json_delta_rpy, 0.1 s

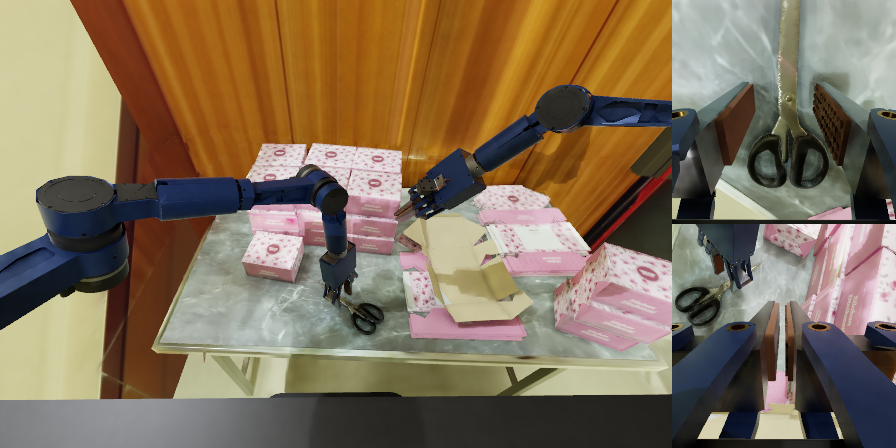R 479 -152 255, 15 55 -82, 96 12 26, 4. L 400 -19 30, -6 -7 -100, 77 -63 0, 40. Base. Camera 19 0 720, 68 0 -73, -1 -100 0

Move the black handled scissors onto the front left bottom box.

{"left": {"position": {"x": 0.3, "y": 0.1, "z": -1.1}, "grip": 0.55}}
